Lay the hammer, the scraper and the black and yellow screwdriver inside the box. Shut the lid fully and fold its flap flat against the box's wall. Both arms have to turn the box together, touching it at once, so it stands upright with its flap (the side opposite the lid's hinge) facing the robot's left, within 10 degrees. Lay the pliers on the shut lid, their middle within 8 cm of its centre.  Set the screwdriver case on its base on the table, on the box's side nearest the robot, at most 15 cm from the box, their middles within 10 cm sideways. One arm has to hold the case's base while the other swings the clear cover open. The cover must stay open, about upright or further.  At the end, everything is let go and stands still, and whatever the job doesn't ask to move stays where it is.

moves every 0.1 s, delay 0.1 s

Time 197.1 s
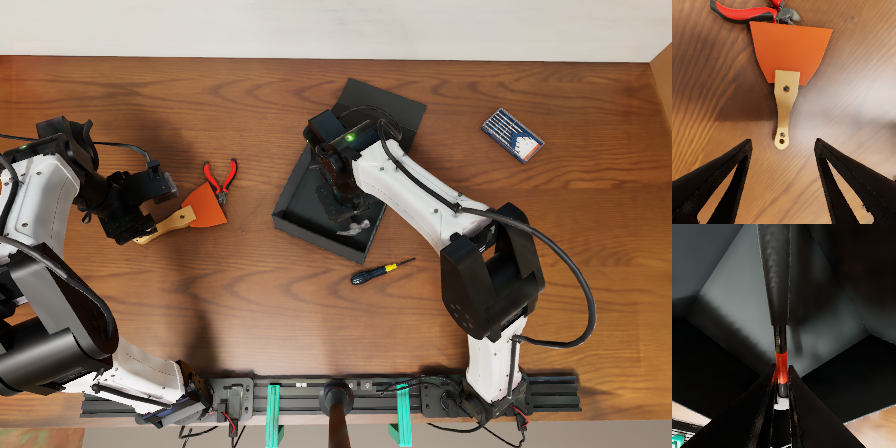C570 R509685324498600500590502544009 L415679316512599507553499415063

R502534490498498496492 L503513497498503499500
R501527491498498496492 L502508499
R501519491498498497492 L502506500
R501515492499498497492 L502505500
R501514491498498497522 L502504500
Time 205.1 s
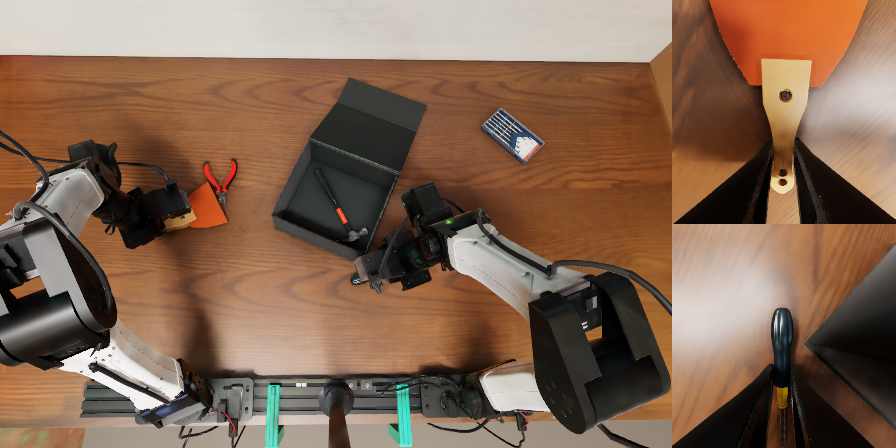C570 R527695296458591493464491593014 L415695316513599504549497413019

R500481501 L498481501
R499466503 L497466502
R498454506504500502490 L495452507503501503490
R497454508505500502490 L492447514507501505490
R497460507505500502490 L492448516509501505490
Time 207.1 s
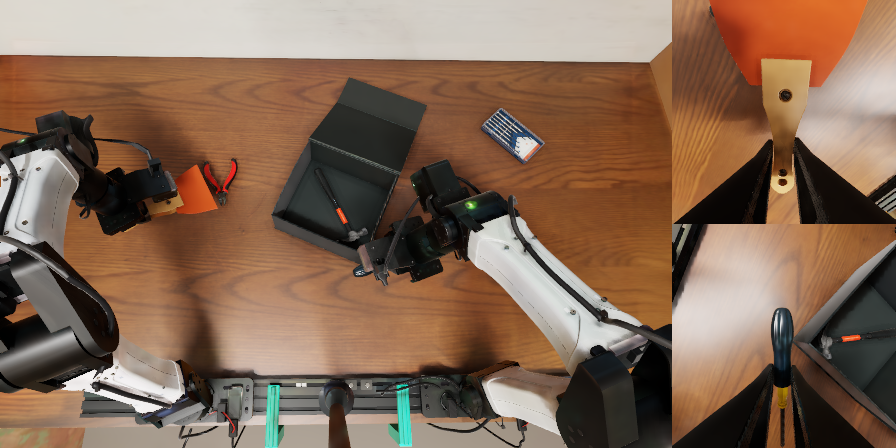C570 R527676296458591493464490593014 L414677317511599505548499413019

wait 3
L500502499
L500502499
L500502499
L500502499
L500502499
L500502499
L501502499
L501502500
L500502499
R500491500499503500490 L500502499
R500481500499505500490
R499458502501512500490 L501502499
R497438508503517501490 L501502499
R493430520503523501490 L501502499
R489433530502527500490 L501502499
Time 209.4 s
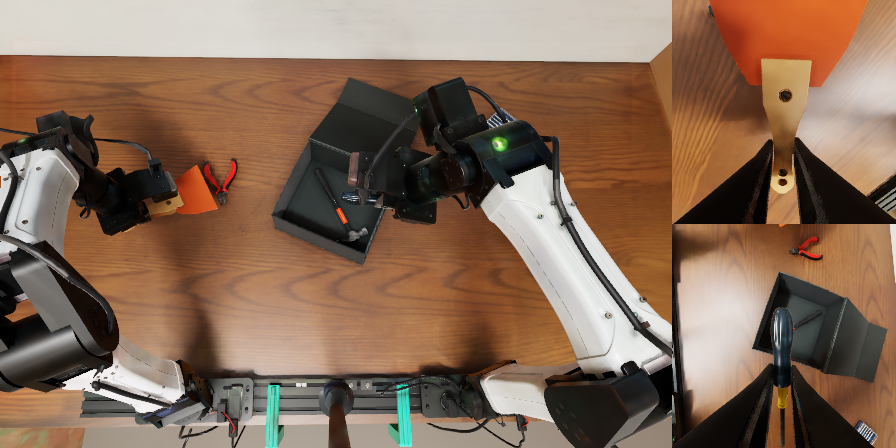C570 R519646318458590514509489599014 L414677317511599505548499412019

R472517572498532498490
R480535551498530498490
R487549534499527498490
R495558514497522498490
R500566502495519497490
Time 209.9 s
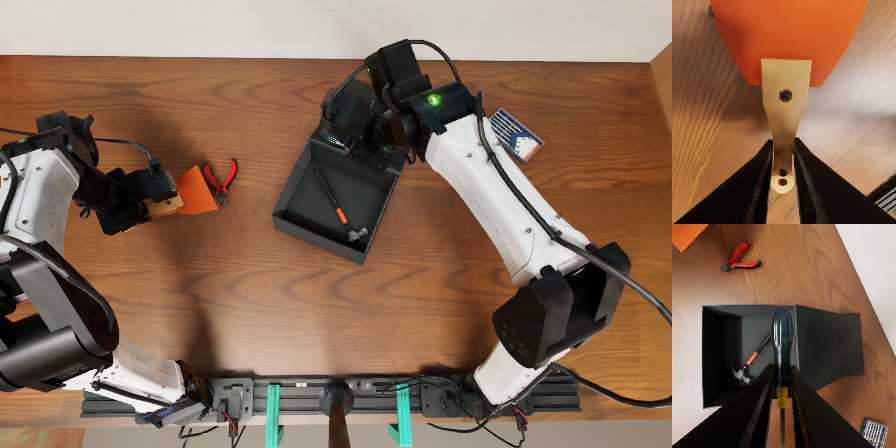C570 R510654342464589529542488590014 L414677317511599505548499412019

R501568497494513496490
R500565496495508496490
R500562496496504496490
R500561495496502496490
R499556495496501496490
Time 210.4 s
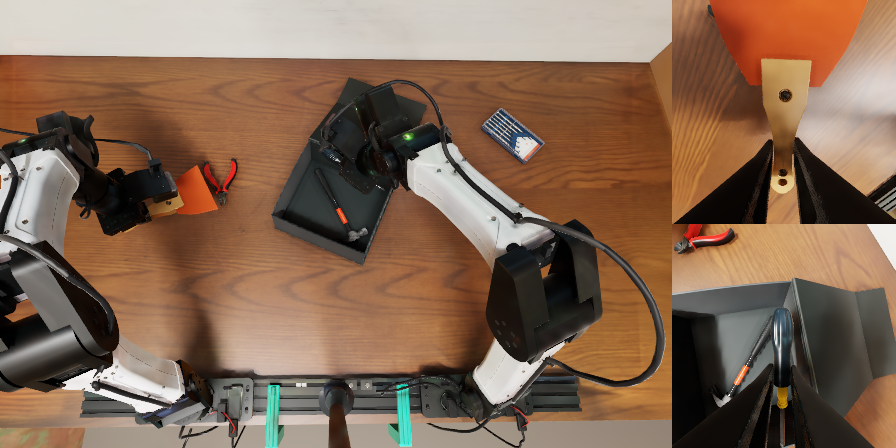C570 R510675343468589532553489584014 L415677317511599505548499412019

R499551494496501496490
R499540494497501497490
R499532494497501497490
R498523495497501497490
R498519495498501497490
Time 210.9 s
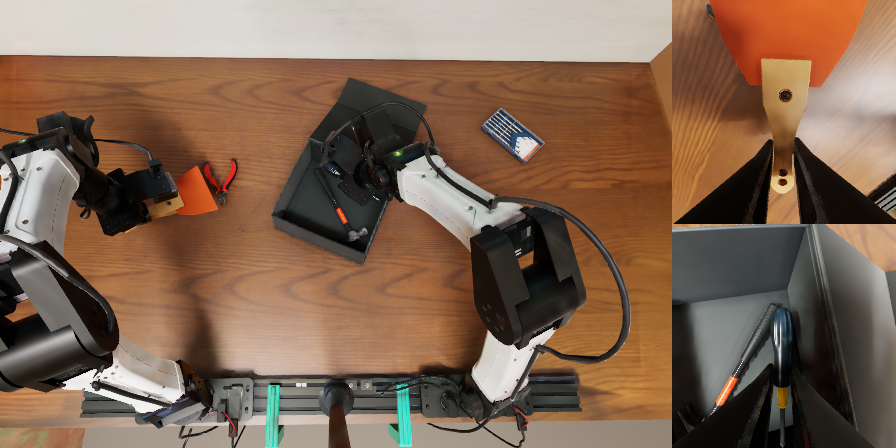C570 R510687343469590531554490584014 L415677317511599505548499412019

R498516496498501497522
R498516495498501497522
R498516495498500497516
R498516495498500497500
R499514495498500498500
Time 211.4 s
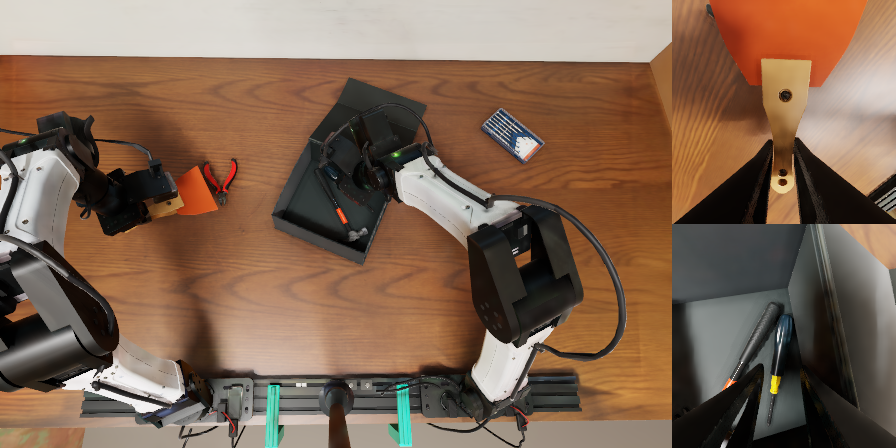C570 R510688343469590531554490584035 L415677317511599505548499412019

R500509497
R500503499
hold
R500490500 L508494502500503501490
R500480500 L517489503500507502490
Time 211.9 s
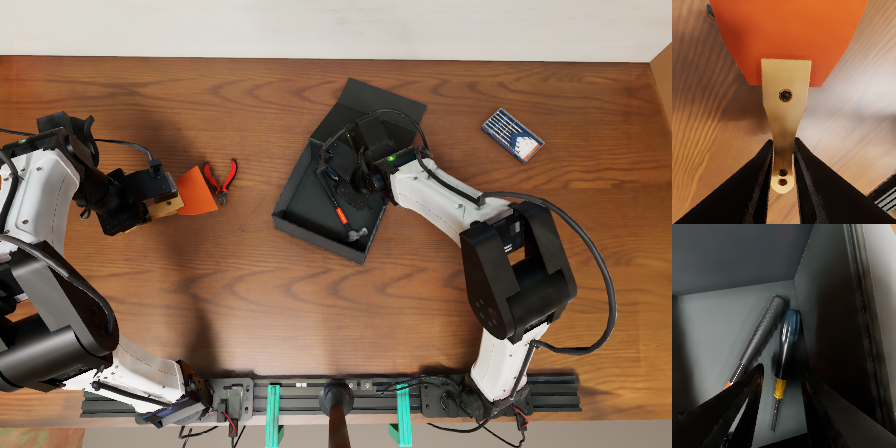C570 R510691342471591529554490584035 L415677317511599505548499413019

R500461501 L534477508501513504490
R497439506503500502500 L545465514503518506490
R498427515507502505500 L559458522506523508490
R502425519508503508500 L566454529509525509490
R517437520502513518500 L573461528509526509490
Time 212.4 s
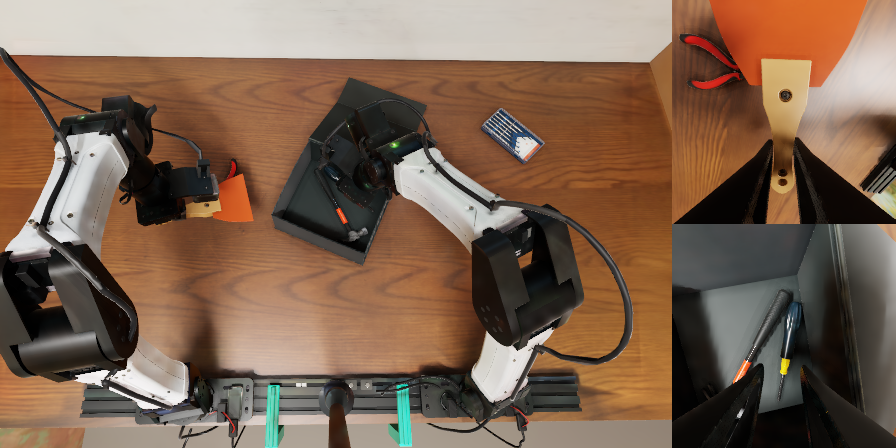C570 R511683339474594523554494584035 L436672318509599495524493403019

R531448521495521526500 L574470528509526508490
R542458521490525530505 L573480527507525508490
R539461518490524531505 L572487525504524508490
R535463516490524535505 L566489524504522508490
R535465515489526538500 L560487524505520507490
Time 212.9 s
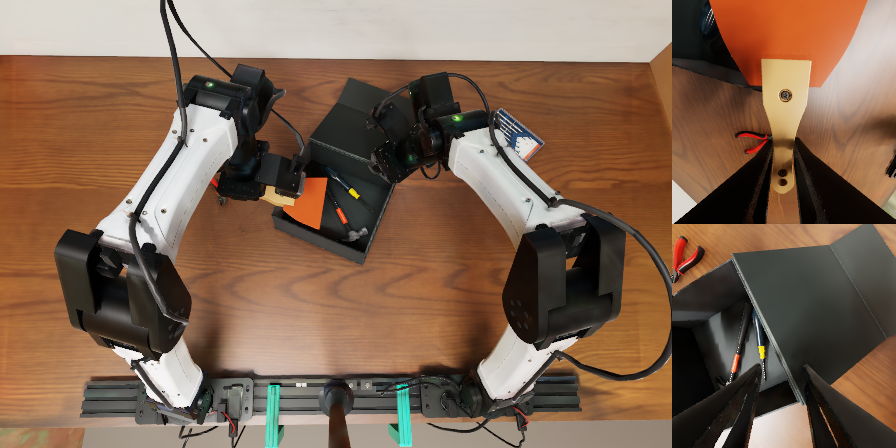C570 R527673347458588524575518564040 L470665326499600497484497401019

R539471515488529540500 L549488522506517506490
R540479512485530541500 L542489521506515505490
R531491507484528540505 L530499517505511503490
R523501505483527540505 L522508514505508502490
R510520499481525539500 L513517508504505501490
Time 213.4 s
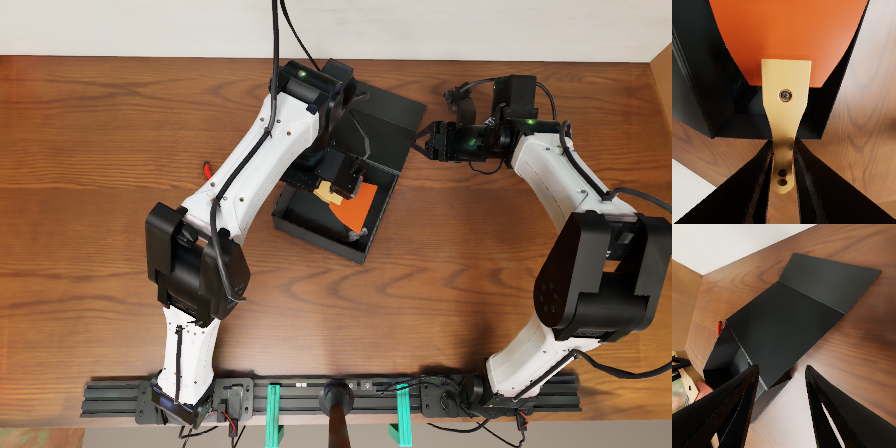C570 R545670356436567538577558526045 L491665330492600498464495407019

R504533495478525539500 L510521507505503501490
R499537490477522536500 L508526500502502502490
R499534489477519532500 L508525497
R500522491481514525500 L506528499500500497490
R502513494484510518500 L502533500497500493490
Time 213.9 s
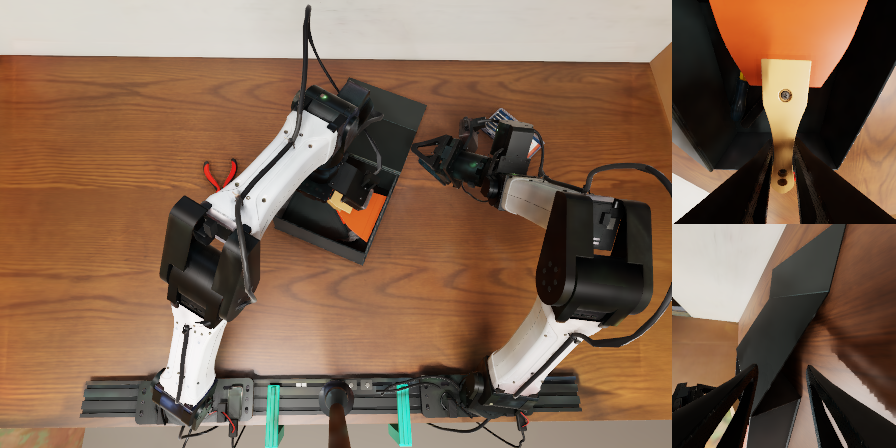C570 R546683357427546550551586496046 L496676331492600501461498408019

R504503496490506512500 L500533500495500489490
R505498498495503507500 L501531500494501487490
R505497498498501505500 L501523499494501488490
R505496499499500503500 L501516499495502491490
R505497499 L502507500497502493490
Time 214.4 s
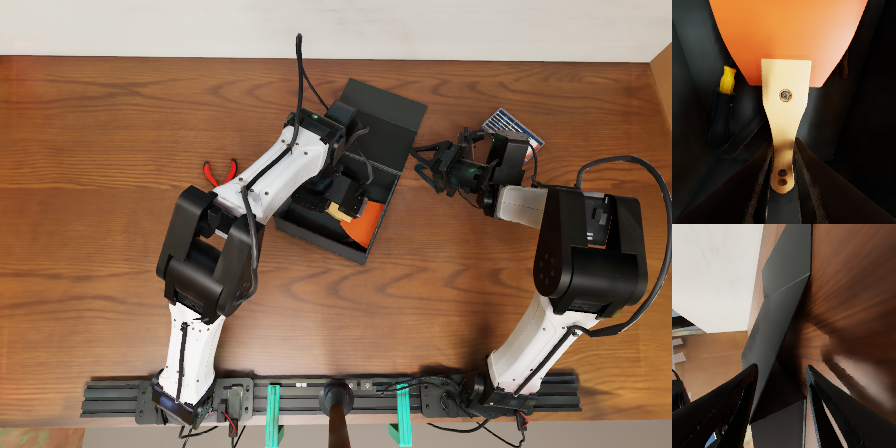C570 R546686356426543551540590483046 L496689330502600496462498408019

R505497499 L502503502499502495490
R504497499 L501501502500502496522
R501498499 L501501503500502497522
L501500502500502497517
L501499503
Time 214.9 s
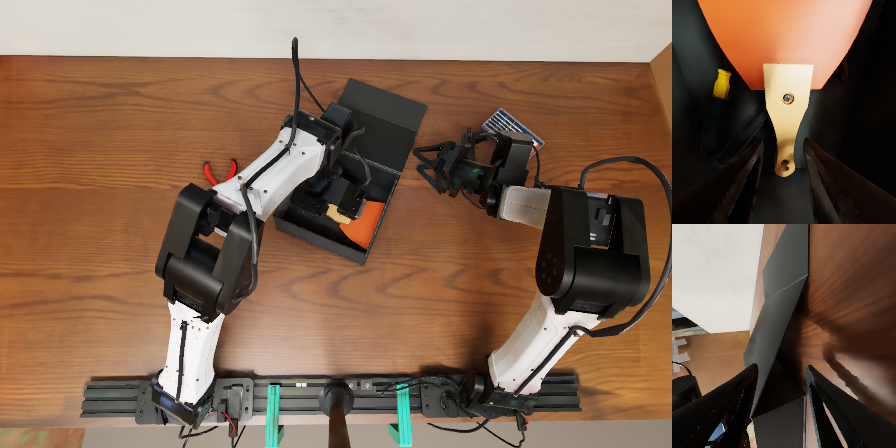C570 R547686355425542551538591482046 L497690330505600495461497408040

L500499503
R501499501 L499499503
R501499502 L499499502
R501498502
R501498502 L500491501
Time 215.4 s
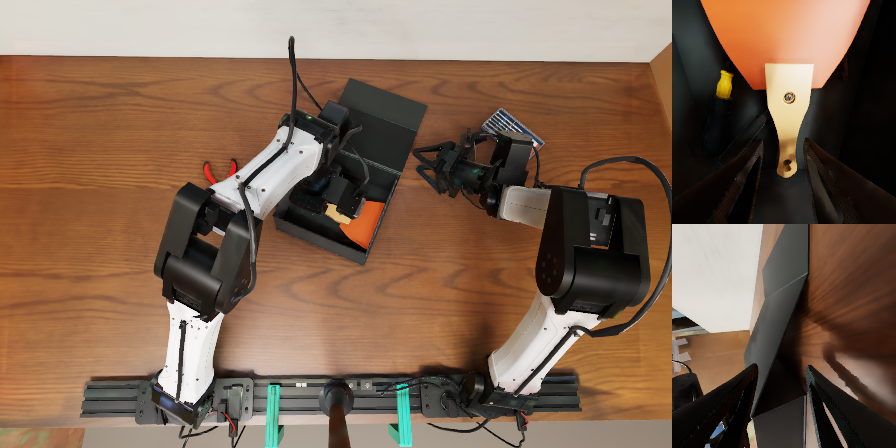C570 R547686355424542550538591482046 L497690330507600495460498408040

R500498502 L500482501
R500498502 L500464502
R500498502 L503446506503500499500
R501498502 L496440508505494496500
R500498502 L487440506506488494500
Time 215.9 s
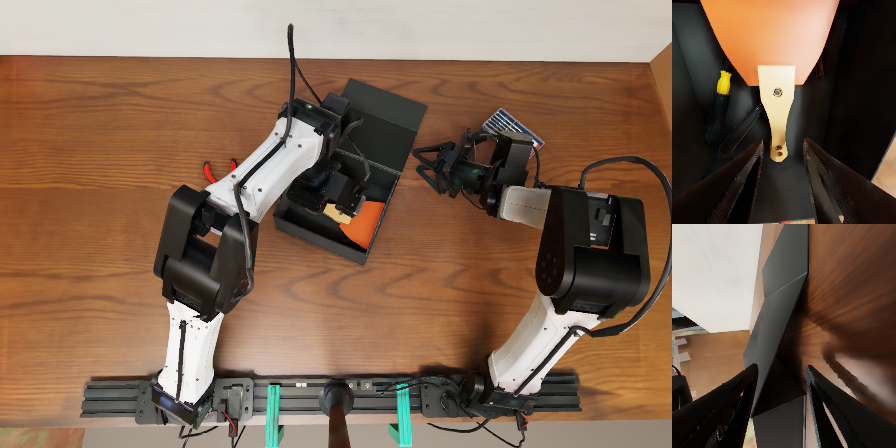C570 R547686355424542550538591482046 L496683328505599490460493409040

R500498502 L467449499504475490507
R500498502 L454455496504464487507
R501498502 L445473489501457486508
R501498502 L447489486498456485505
R500499501 L453505483496456485507
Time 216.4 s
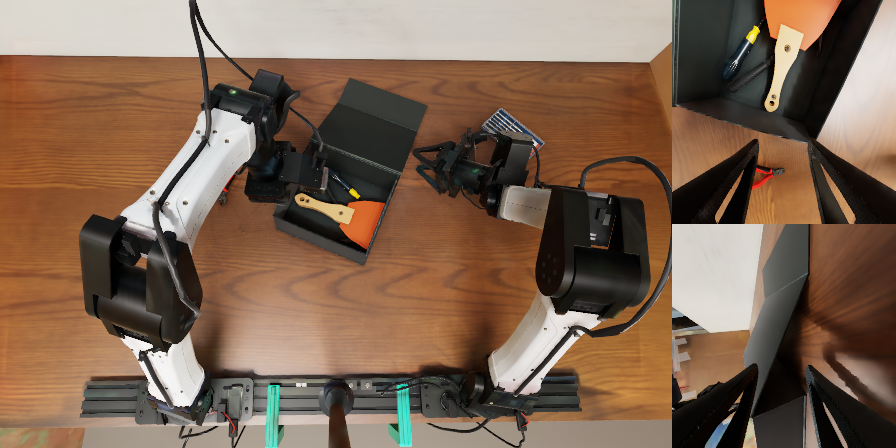C570 R547686355425542551538591482046 L478670328519598498495499400050

L457513483495457485505
L464515485496461486505
L470514488497465487500
L478510490497471489500
L483506492498476491500
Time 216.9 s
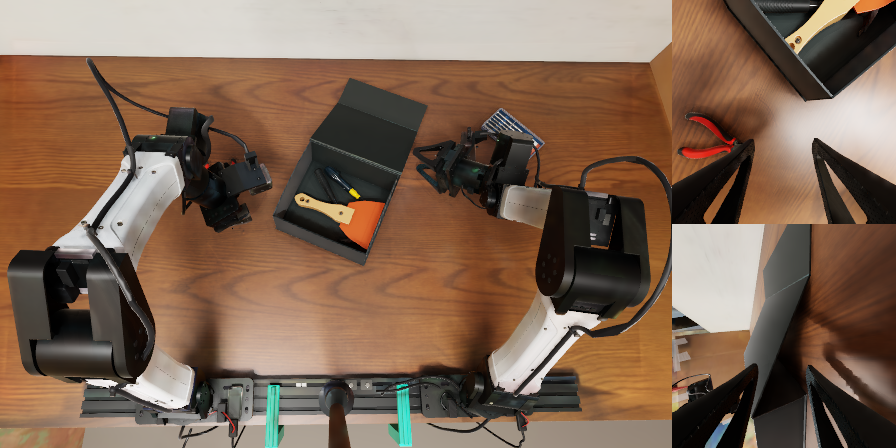C570 R547686355425542551538591482046 L459680323533594508544491411058

L490500495499482493500
L494496497500487495500
L498492499501492497500
L500491500502495498500
L501490501502496499500
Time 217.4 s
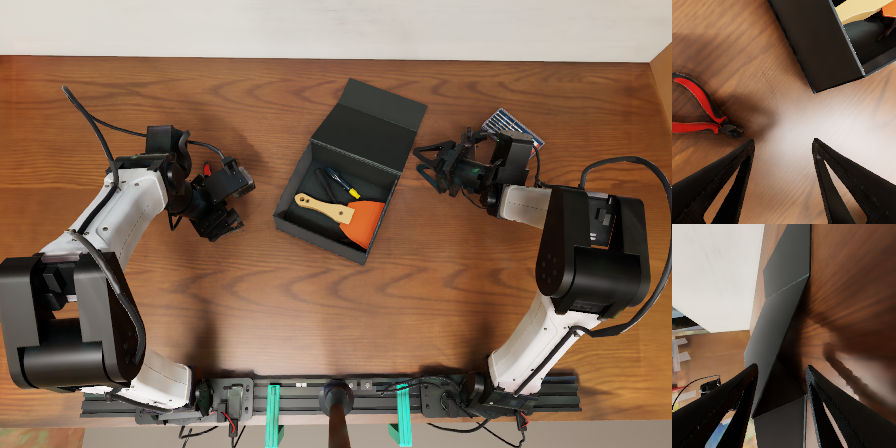C570 R547686355425542551538591482046 L454684320538592511559485420058

L501490501502497499500
L500490501502497499500
L500490501502498499500
L500492501
L501496500
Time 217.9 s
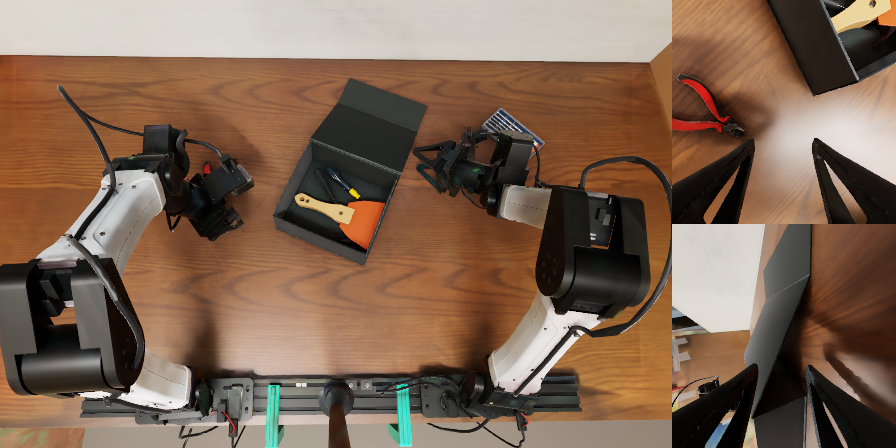C570 R547685355425542551538591483046 L454682321538591513560486421058

hold
hold
hold
R494501503
R487501505
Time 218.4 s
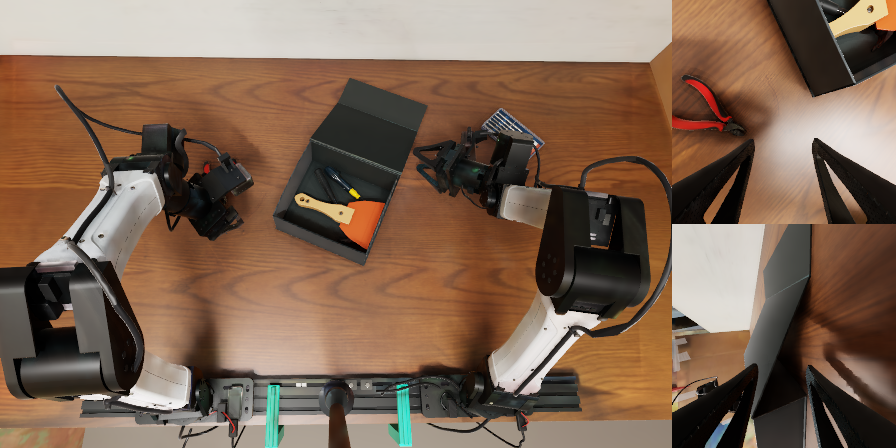C570 R547685356425542551538591483046 L454682321539591514561486422058

R479503509
R470505510
R469507511497500501500
R474507511497501501500
R483506510497502501500
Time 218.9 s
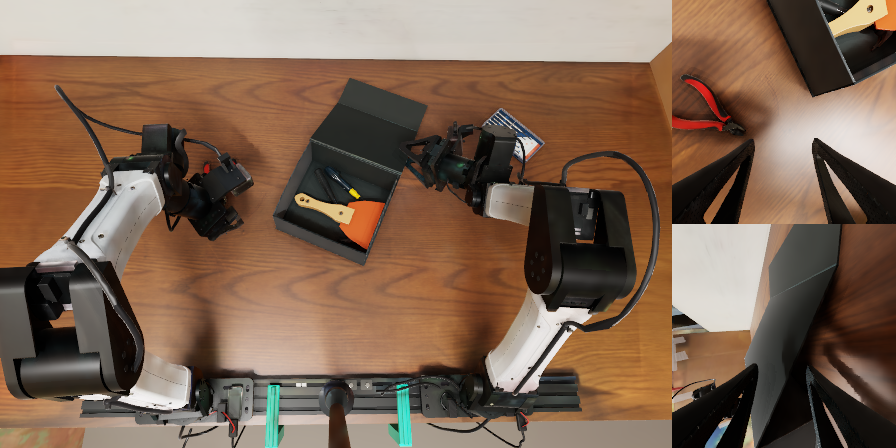C570 R539685359425541552539591485046 L454682321539591514561486422058

R488505508497502501500
R492504505
R494504504
R495494507504498500500
R495485509510495499500
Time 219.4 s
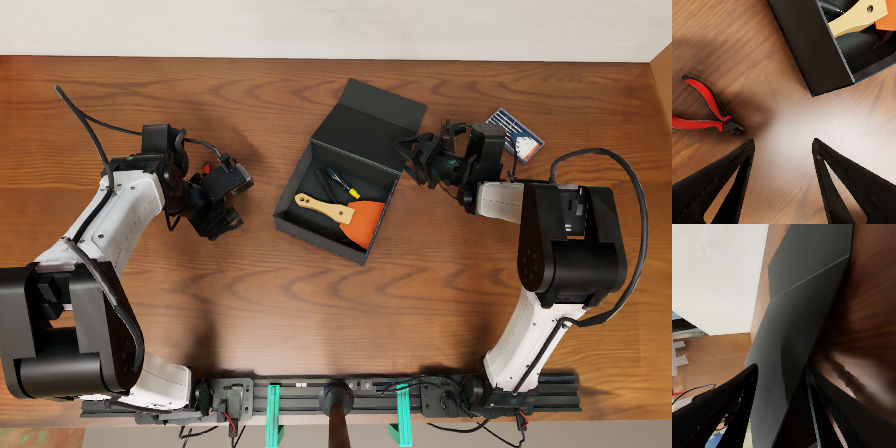C570 R537686360426541553538591483046 L454682321539591514561486422058

R493470509519492499500
R492458507527490498500
R490455500532488497500
R488457492533488495500
R487463482532488492500
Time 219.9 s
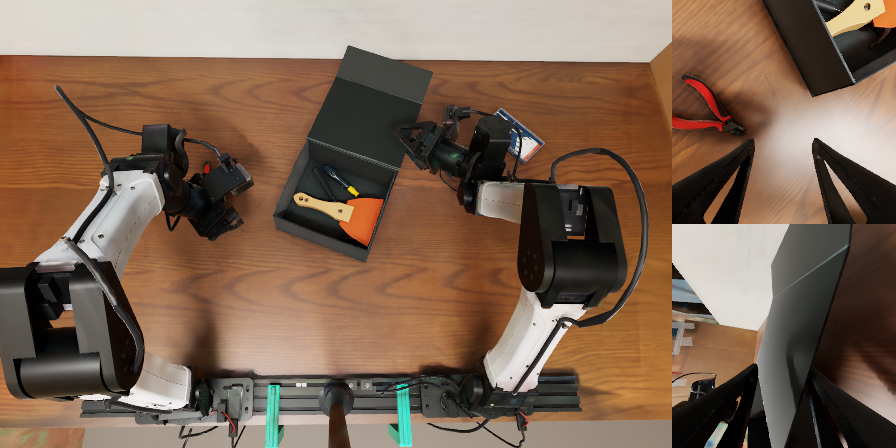C570 R536675365423527558541590512046 L454682321539591514561486422058

R487466478532489490500
R486470476532489486500
R484473474531489482500
R482476473531489480500
R480477472533489478500
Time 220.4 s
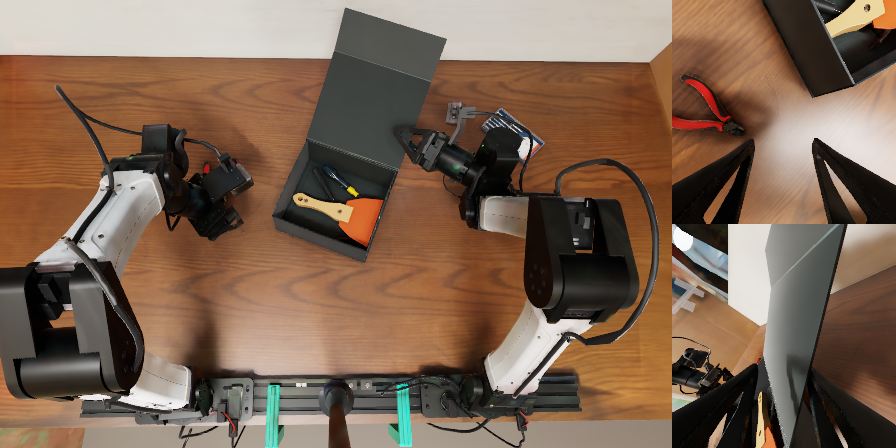C570 R535665359422516560552571548046 L454682321539591514561486422058

R480483472533490477500
R481487472533490477500
R483492474533491477500
R484494476533491477500
R484496475533492477500
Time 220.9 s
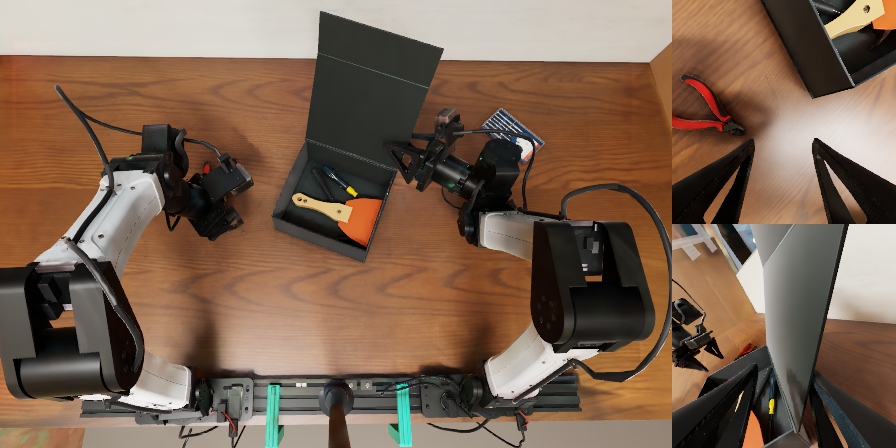C570 R530660350420515558560531574046 L454682321539591514561486422058

R485497475533492477500
R485500473533493477500
R485503473533493477500
R486508473532494477500
R487511474532495477500
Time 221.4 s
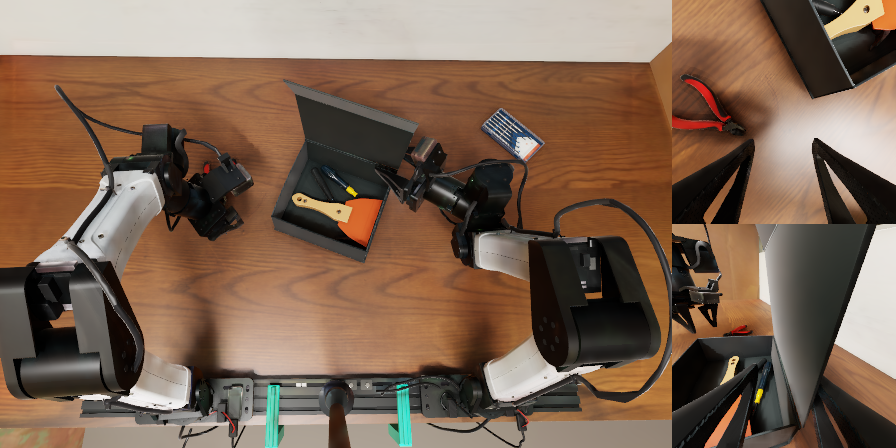C570 R525661341418514556554483583046 L454682321539591514561486422058

R490513478528495478500
R491514482524496479500
R494510487518497484500
R495507490514498488500
R500506491509499493500
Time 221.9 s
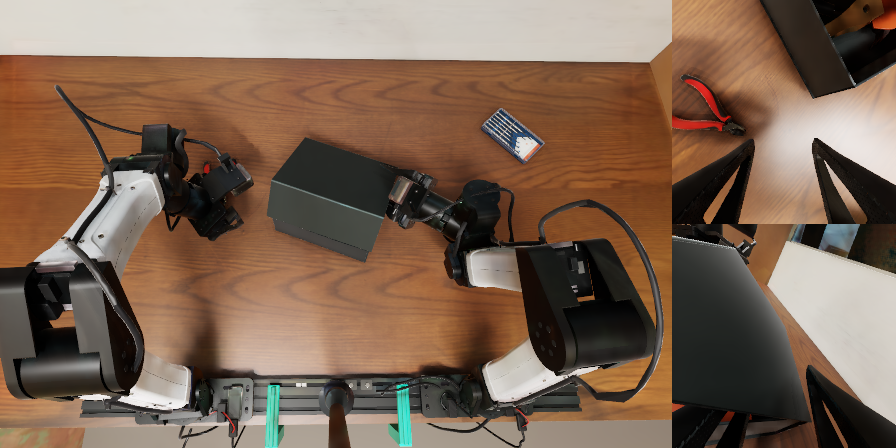C570 R522666334419517556540447575046 L454682321539591514561486422058

R505508491505499496500
R509512490
R512516490
R512518491497499499500
R509517491496499499500
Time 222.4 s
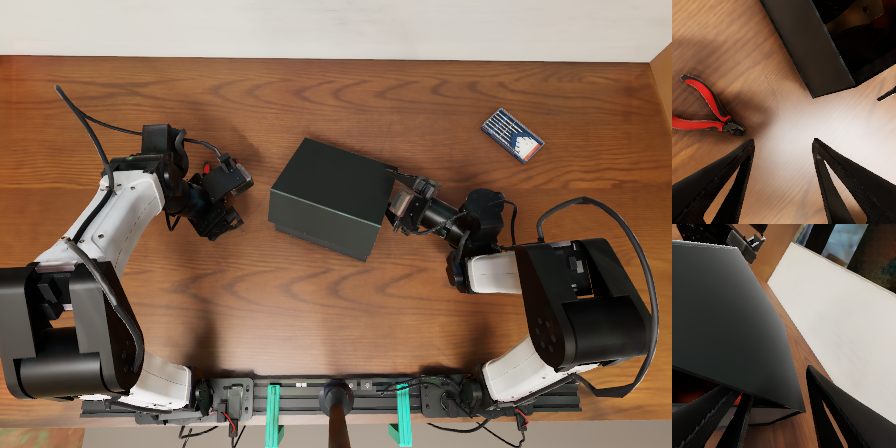C570 R525667332420516557537438569046 L454682321539591514561486422058

R512511489497498500500
R518508487
R525508485
R527506484499497500500
R524505487495495497500
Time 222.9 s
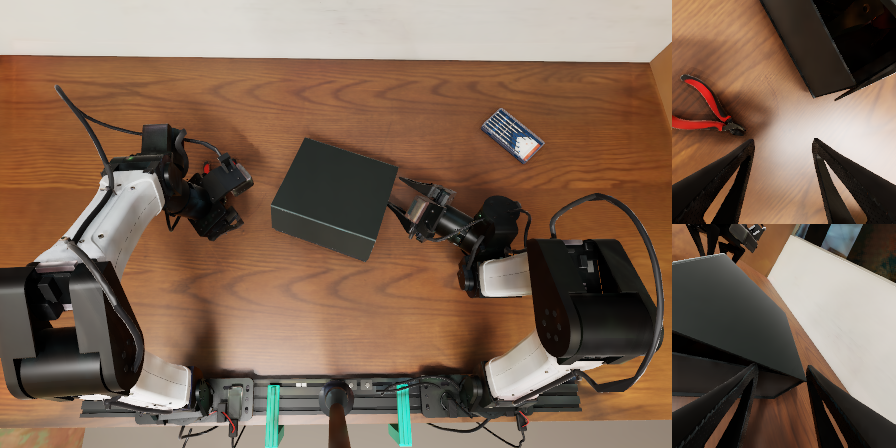C570 R533671330421518559538440570046 L454682321539591514561486422058

R518506489490493493500
R514497495493491490505
R514488506499490487505
R514489509500490486500
R515492510500490485500
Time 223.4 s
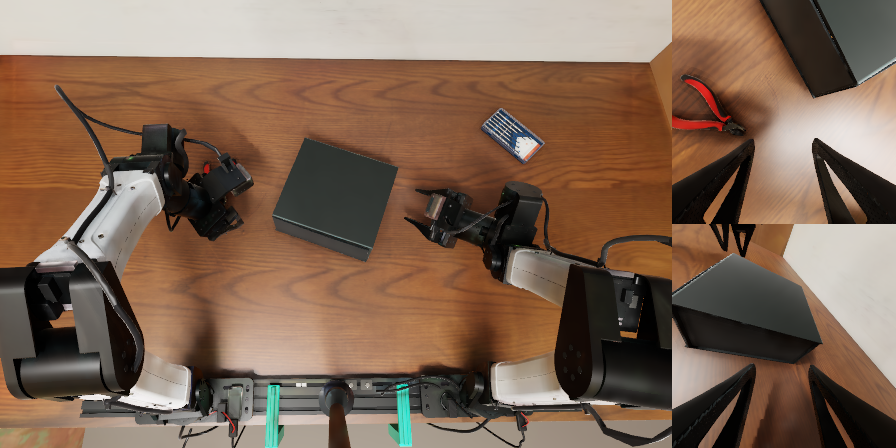C570 R542677326421540546530459586051 L454682321539591514561486422058

R514495512499490484500
R513498516498491483500
R512505516495491483500
R512511514492492483500
R505515518485491479506 L506502498
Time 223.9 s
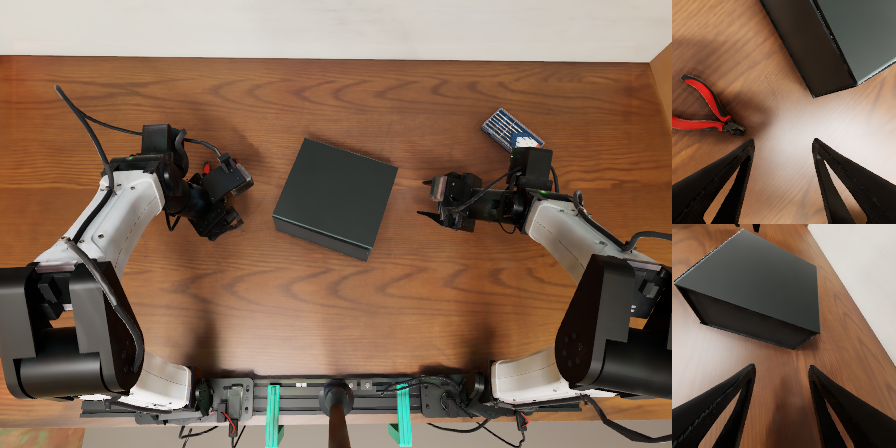C570 R547677329426560531513468594051 L454682321539591514561486422058

R500518522479489474506 L513504495
R491519524477488473505 L522507491
R488521524478489473500 L529512484
R489519519482492477500 L526515481496497500500
R491517516485494480500 L521515483496495500500
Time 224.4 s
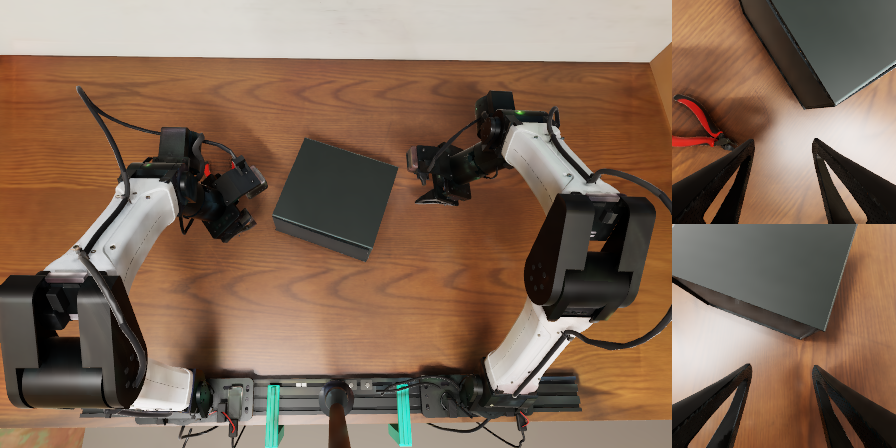C570 R544682337446584497493499600059 L462681320540590516558489419058

R495513510489497486500 L512513486496495501500
R497510508492499490500 L507512489496495502500
R498507502494500494500 L501511491496495502500
R497505499496501497500 L498510492496496502500
R496504497496500498500 L497510493497497502500
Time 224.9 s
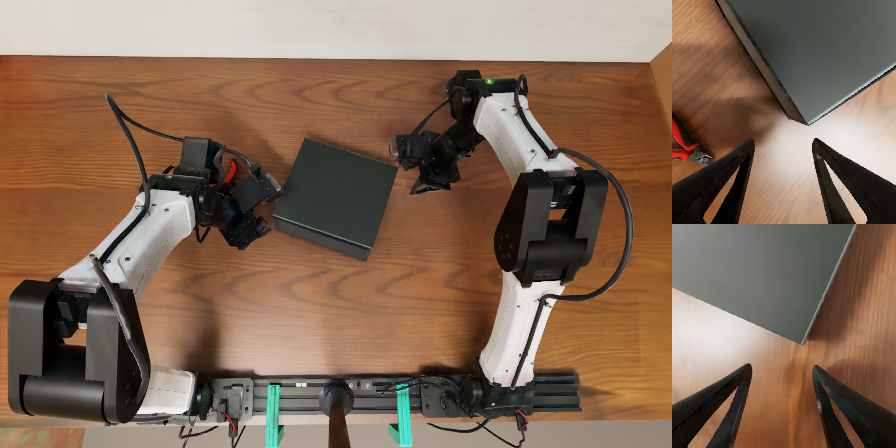C570 R543685342461591486489511599059 L468683318541590516559487420058

R495504497496500499500 L497509493497497502500
R494504497497500500500 L497509493497497502500
R494504496497500500500 L497509493497497502500
R495504496497500500500 L497508495498498502500
R497503497 L498505498
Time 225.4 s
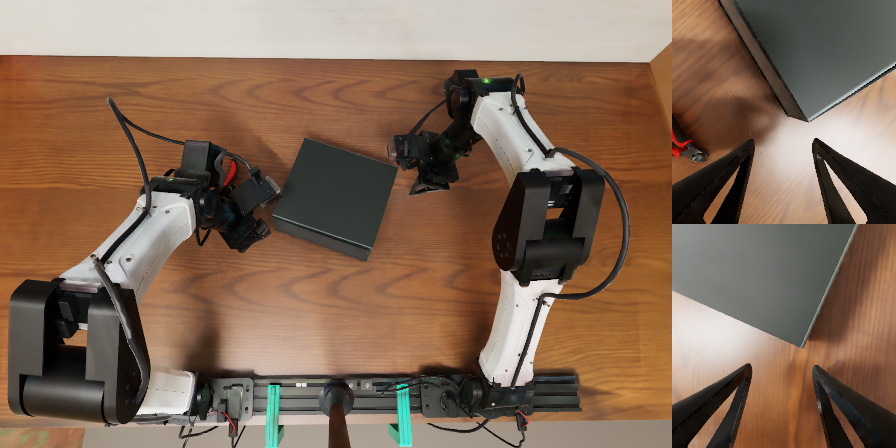C570 R543685342462591485490512599059 L467684316540591515561486422058

R499502499 L499502499
hold
R499498501
R500498501
hold
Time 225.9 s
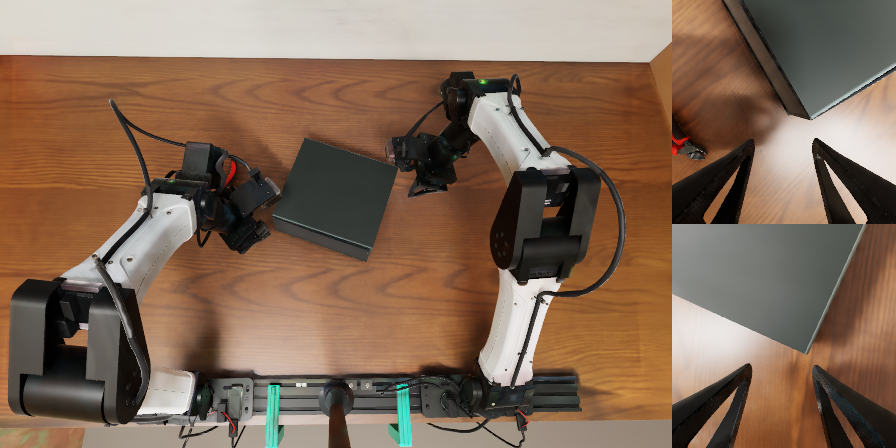C570 R542686341462591483490514598059 L467685316538591515562487423058

hold
hold
R493502501500498501500 L509503500500499500500
R486505502500496501500 L518506500500497500500
R479507501500495500500 L525507499499495500500
R476508499499494500500 L525508499498492500500
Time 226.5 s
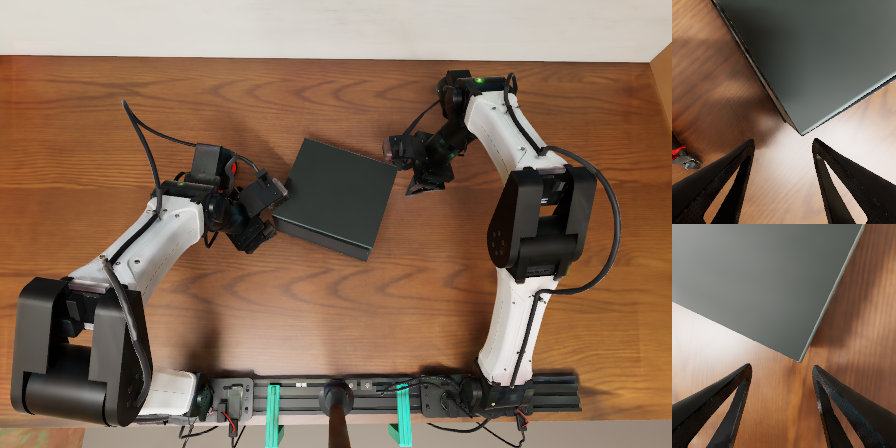C570 R540686342462591483488514598059 L471686317539591517561488422058

R478505496500497500500 L522506502497493500500
R481503495 L519506504497494500500
R487502494 L513505507497495501500
R491501492 L510504509498496501500
R493500493 L507501509
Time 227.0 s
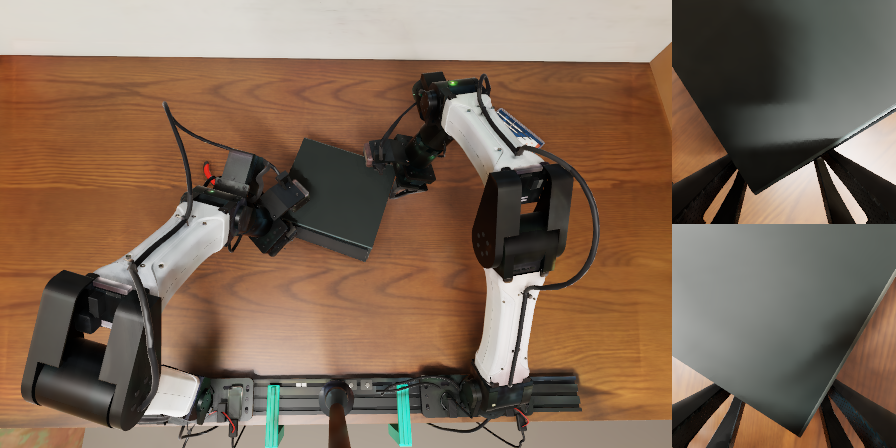C570 R533689341464591480484515598059 L479687316537591518565488425058

R493498495 L506499509
R494496494500502502500 L505499511500502498500
R495496493501504502500 L505499514500505498500
R496495491501507502500 L503498518500509498500
R497491490501510502500 L502497520500513498500
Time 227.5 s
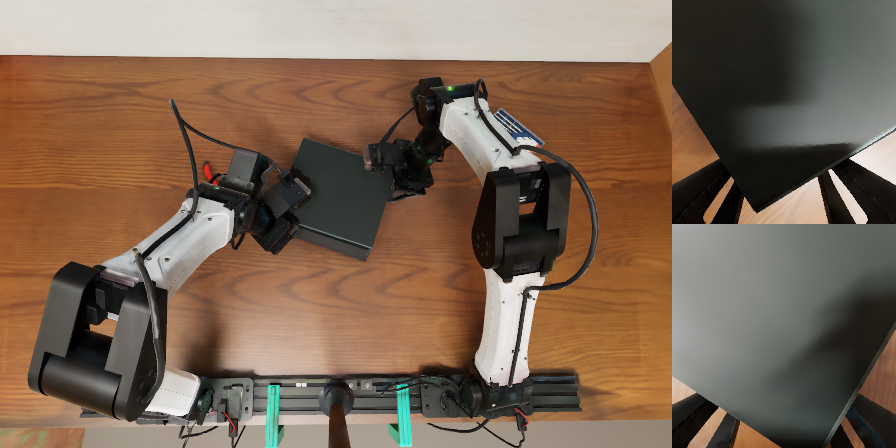C570 R532691340464591481487516598059 L480688317535592516566488426058

R497489487500515502500 L502496527502518497500
R498489484500519502500 L501496532503520496500
R498489481499521502500 L502495535504523496500
R497489479498522502500 L503494536504524495500
R496490479497522503500 L505494537504525495500
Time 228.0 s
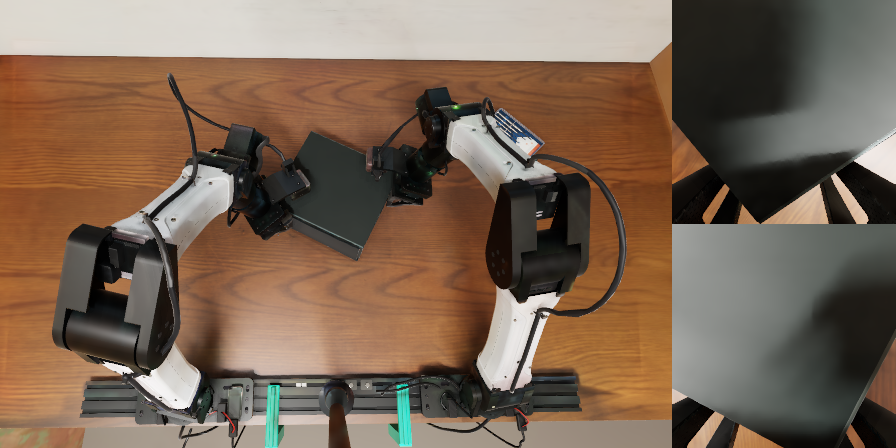C570 R533691337462592492507512599059 L477689323535593505551485415058

R494490479497522503500 L507494536504525494500
R492491480498521503500 L509495535505525493500
R490491480498521503500 L510496534504525493500
R488491480499521503500 L511496533504525493500
R487492480499521504500 L512497533504525492500
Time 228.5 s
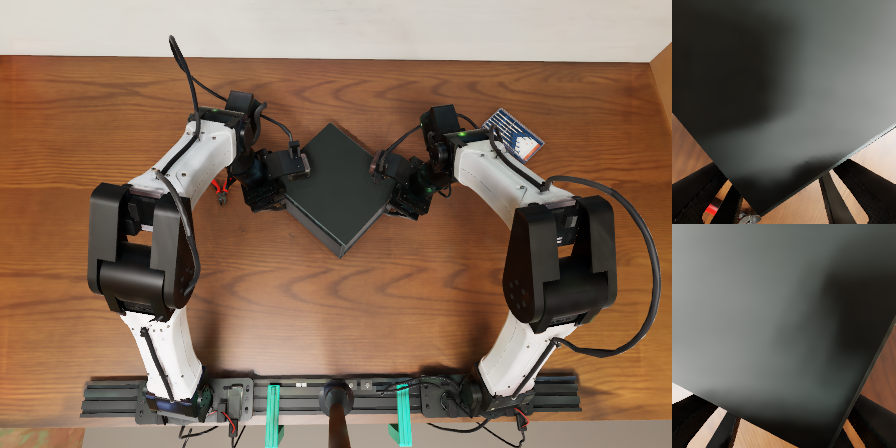C570 R533690332462592503534512593059 L476688334535594493525484405059

R487492480498521504500 L513498531503524492500
R486493480498521504500 L514499530503525492500
R484493481498521504500 L516499530509525491500
R483493482499521504500 L517501529515525490500
R482493483499521504500 L517500526518525490500
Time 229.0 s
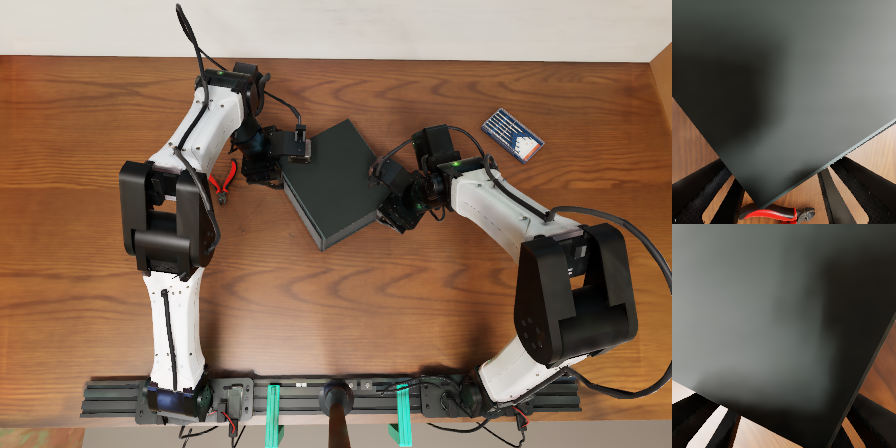C570 R531690327464592514558511580059 L476687345534593488498488401059

R482493483499521504500 L518501527520525491500
R482494484499522504500 L520503528520525492500
R481493486500522504500 L521503528520525493500
R482493489500520504500 L522504524516523494500
R484493491501518504500 L523505520514522495500
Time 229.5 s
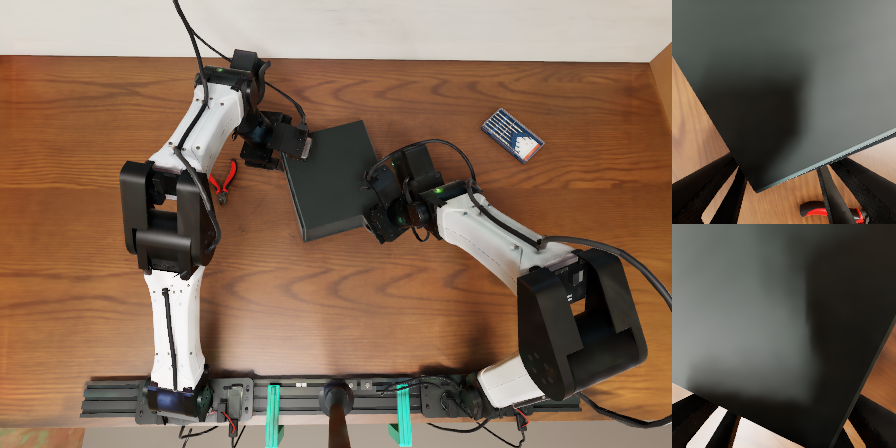C570 R526690323470593522578511562060 L478686357535594504471515405059

R488493494501514504500 L523506515510518496500
R491492495502511504500 L523507510508516496500
R493492497502507504500 L521507505504512496500
R495492497503504503500 L519507501501509496500
R495492498503502503500 L518508499499507495500
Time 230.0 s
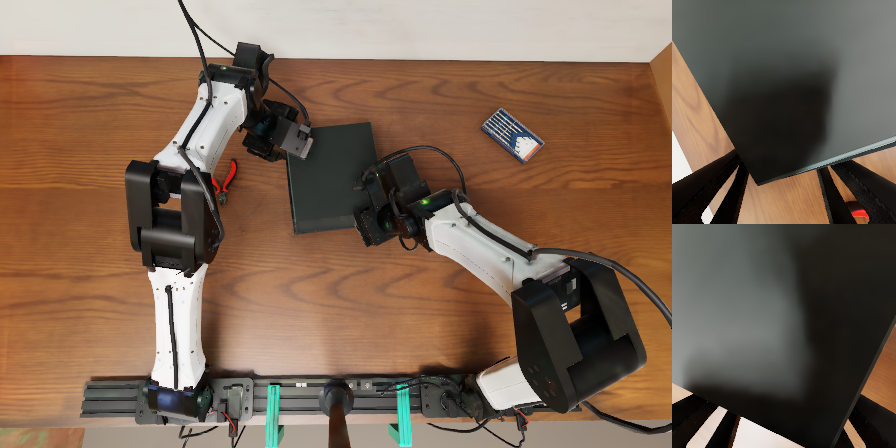C570 R523690321473593525586512549060 L479686363536593512458527414059

R496492498503501503500 L517508499499506495500
R503490492503500503500 L511505505498506495500
R509487486503500503500 L504503512498505495500
R529485482504499502500 L493498515500503495500
R548486481504498501500 L482493517502500496500
